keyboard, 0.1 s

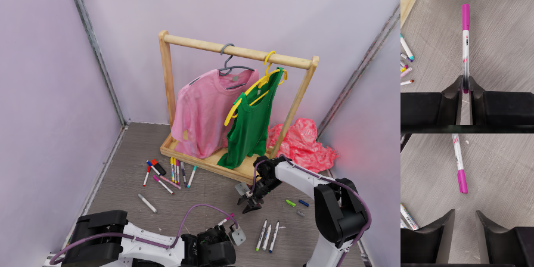R 178 791 336, -70 64 -33, -43 -1 90, 32. L 55 803 247, 40 62 68, 47 50 -73, 9. Camera 864, 1 73 69, 100 -1 0

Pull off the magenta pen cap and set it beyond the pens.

R> a2 s1 L> d1 s2 x9
